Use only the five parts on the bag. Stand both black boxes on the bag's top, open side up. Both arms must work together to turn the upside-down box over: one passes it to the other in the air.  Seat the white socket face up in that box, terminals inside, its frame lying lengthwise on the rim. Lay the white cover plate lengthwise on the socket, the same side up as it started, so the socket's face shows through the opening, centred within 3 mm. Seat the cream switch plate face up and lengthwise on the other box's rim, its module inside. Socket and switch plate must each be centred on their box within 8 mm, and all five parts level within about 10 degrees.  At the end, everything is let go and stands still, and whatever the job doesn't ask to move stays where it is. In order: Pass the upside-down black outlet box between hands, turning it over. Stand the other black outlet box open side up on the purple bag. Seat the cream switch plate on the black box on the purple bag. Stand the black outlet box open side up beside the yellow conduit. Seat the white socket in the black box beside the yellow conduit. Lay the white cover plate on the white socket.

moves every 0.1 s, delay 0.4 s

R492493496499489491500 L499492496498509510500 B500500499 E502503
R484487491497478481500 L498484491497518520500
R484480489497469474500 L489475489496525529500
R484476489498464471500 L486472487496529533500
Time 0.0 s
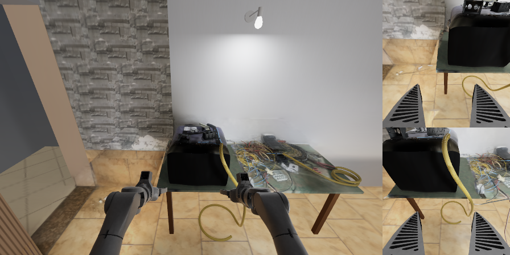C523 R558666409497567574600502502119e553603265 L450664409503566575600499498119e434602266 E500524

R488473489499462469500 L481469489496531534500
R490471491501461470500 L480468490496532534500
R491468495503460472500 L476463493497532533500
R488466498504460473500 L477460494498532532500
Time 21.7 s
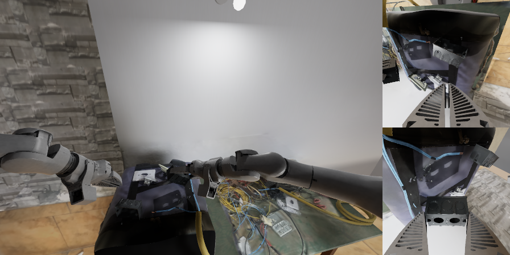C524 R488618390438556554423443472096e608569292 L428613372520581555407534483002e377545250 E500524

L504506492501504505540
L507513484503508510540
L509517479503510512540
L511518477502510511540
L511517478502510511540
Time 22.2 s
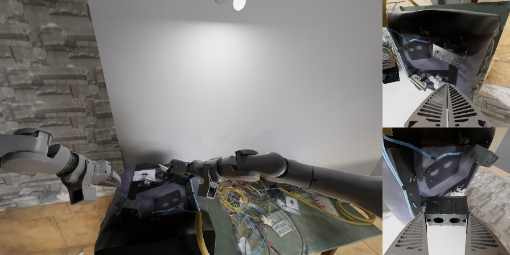C524 R488618390438556554423443472096e608569292 L429614371519581556406532485015e377546249 E500524

L511517478502511511540
L511517477502511511540
L512518477501510512526
L509512485500506507510e500499498
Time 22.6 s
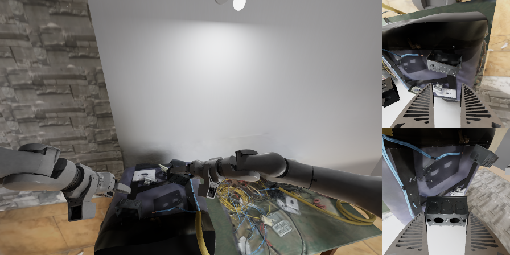C524 R488618390438556554423443472096e608569292 L432620363512581557401515500080e378549245 E500524

L501503495500502502500
hold
hold
hold
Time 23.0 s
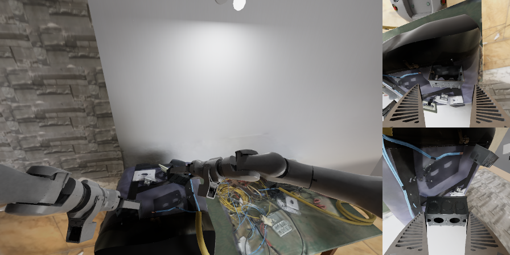C524 R488618390438556554423443472096e608569292 L436626355508582557401501513119e378551242 E500524

hold
hold
hold
hold
L501512509500500501500
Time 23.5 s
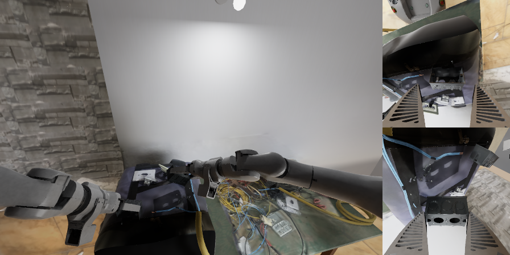C524 R488618390438556554423443472096e608569292 L436626355508581557401501513120e378551243 E500524

L502525518499499502500
L502520523
L499511524
L499504514501500500495
L499498507501500500495
L501498502501500500491
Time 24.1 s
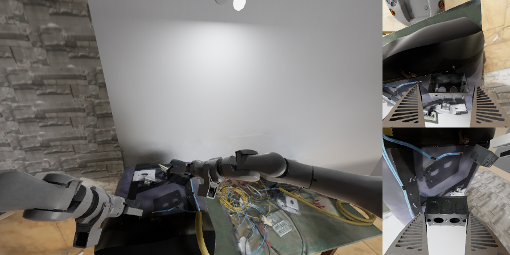C524 R488618390438556554423443472096e608569292 L437635359507583556401500512120e378551248 E500524

L501499501500500500491
L502499501500500499491
L501499500500500499491
L501500500500500500495
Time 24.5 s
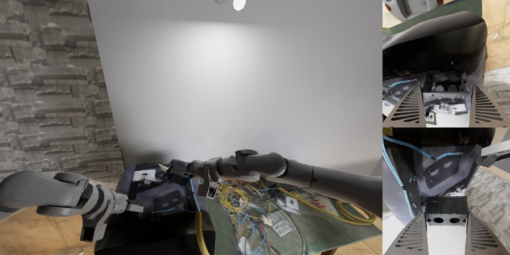C524 R488618390438556554423443472096e608569292 L437637362506582557401499512110e378551252 E500524

L501501499500500500495
L500499501500500500495
L500499501500500500506
hold
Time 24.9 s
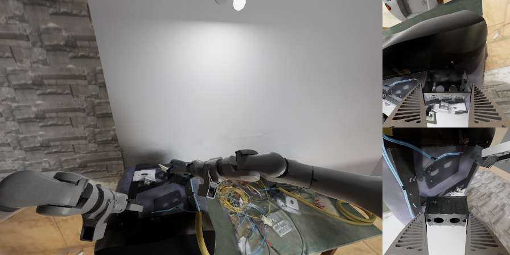C524 R488618390438556554423443472096e608569292 L437637362507582556401499512109e378551252 E500524

hold
hold
R505497501497503511500 L500490498
R510494503494506522500 L499479498
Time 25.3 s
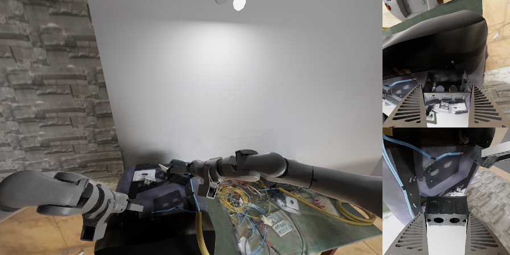C524 R488618390438556554423443472096e609569291 L437636362507582557401499513109e378551252 E500524

R518499504492508524500 L494461501500496496500
R518501503492507524500 L490447504499492492500
R518500502492505524500 L477458521497480480500
R518500502491504525500 L466470539496470470500
R516500502490502525500 L466478543495466466500
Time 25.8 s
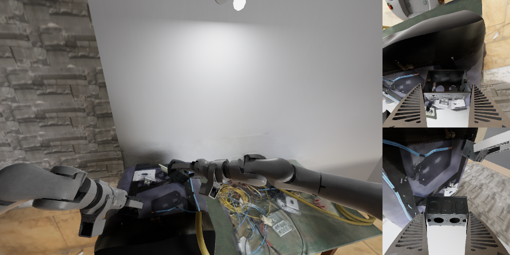C524 R490614392428542555439423480096e612571285 L437626363508582557401503509109e378549251 E500524

R515500501490501524500 L472482537494466466500
R513498501490500524500 L483492526492466465500
R512497501490499525500 L491499519490467465500
R510498500491498523500 L500506511488468465500e502509496
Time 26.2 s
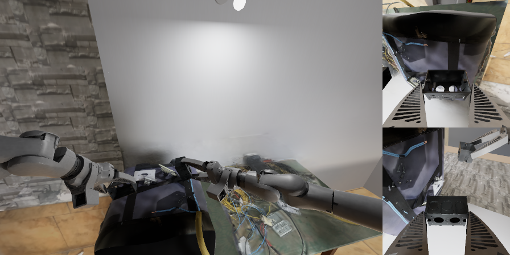C524 R497612393420520556472404493095e613574279 L426612374519581556412540473109e377548250 E500524

R508500499491497522500 L503508507487468464500e502507493
R507499499492496520500 L505516500484469465500
R505496500493495517500 L509518498483470465500
R501495501496497510500 L514517497482471465500
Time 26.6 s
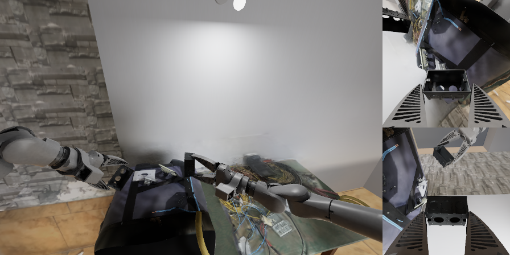C524 R504609395416497555507400506095e608579280 L423610383534575557464566434109e379554250 E500524

R497497500499499503500 L515516497481472464500e508520497
R497499499 L515520497479474464500e509518500
R498500499 L509527497478474466500
R498500499 L507529501486483478500
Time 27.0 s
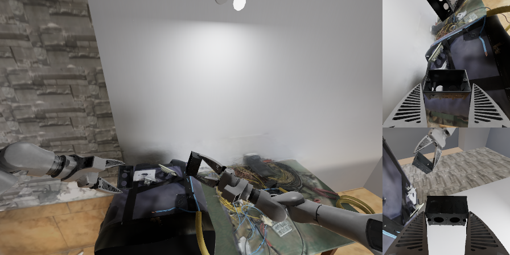C524 R507608396416483552529405515095e600583284 L425618382546569556529548417109e382562248 E500524

R498500499 L504533501493492489500
L501518502498497495500
L500503503
L500498502
